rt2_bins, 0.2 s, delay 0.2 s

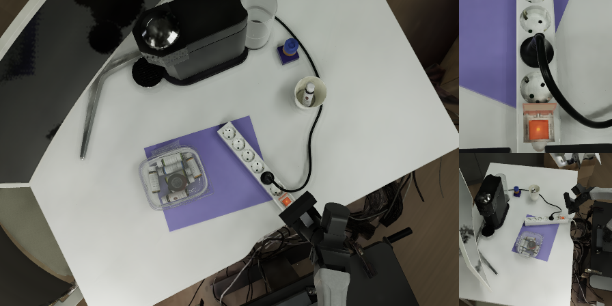R 274 -137 98, 57 15 -81, 26 -96 0, 0. Camera 442 -9 1303, 5 -3 -100, -42 -91 0

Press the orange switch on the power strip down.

0 130 128 125 128 128 128 255
